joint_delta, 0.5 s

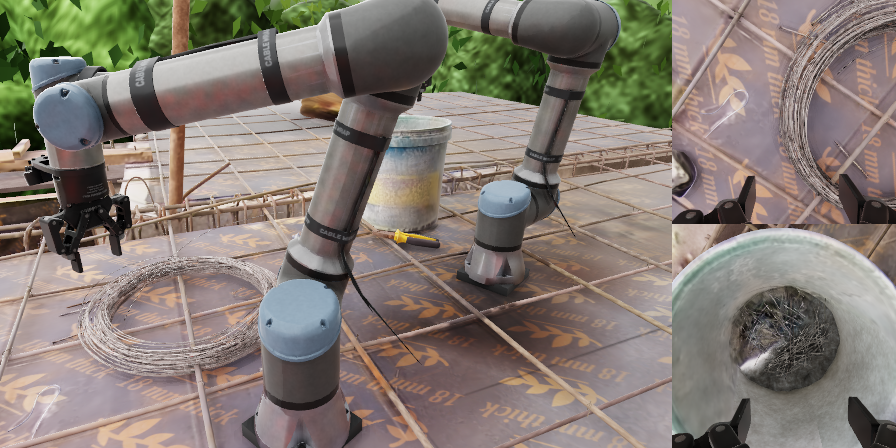R joints -95 -82 -89 -99 90 73, 414 -517 399, 0 0 -100, -98 -20 0, 80. L joints -50 -73 -120 -78 90 29, 360 472 236, 0 0 -100, 19 -98 0, 70. Camera -420 734 600, 62 -69 -38, -74 -67 0

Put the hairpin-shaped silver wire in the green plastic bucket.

R500496527476500500499 L500500500500500500499
